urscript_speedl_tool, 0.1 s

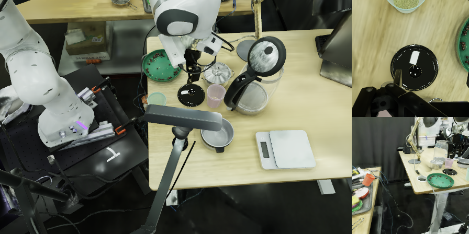R 39 697 539, -14 99 -3, -36 -2 93, 89. Camera 836, 1 89 45, 100 -1 0

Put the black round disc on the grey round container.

speedl(in_tool([-0.012, -0.024, 0.011, 0.02, -0.03, 0.05]), a=5)
rq_move(0)
